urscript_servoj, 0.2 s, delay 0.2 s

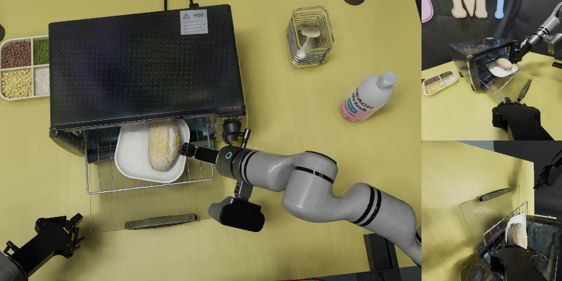R joints 35 111 -127 -99 -145 -59 80, 337 62 96, 34 57 -75, 18 75 64, 4. L joints 39 -91 85 103 76 62 -94, 213 279 112, 58 -53 -62, -67 -74 -1, 0. Camera 166 24 869, 24 -2 -97, -7 -100 0
servoj([0.6113, 1.9362, -2.2190, -1.7262, -2.5293, -1.0311, 1.4014]) # right
rq_move(238) # right
servoj([0.6855, -1.5842, 1.4784, 1.7898, 1.3196, 1.0765, -1.6351]) # left
rq_move(255) # left

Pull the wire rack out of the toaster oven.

servoj([0.6127, 1.9226, -2.2485, -1.7029, -2.5297, -0.9894, 1.4056]) # right
rq_move(255) # right
